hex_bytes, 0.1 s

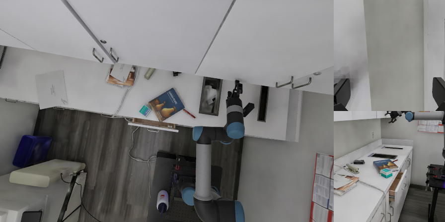R 370 884 219, 19 48 86, -11 88 -47, 85. Camera 1349, 0 100 10, 100 0 0

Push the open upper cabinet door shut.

7FE7F4816800800800003
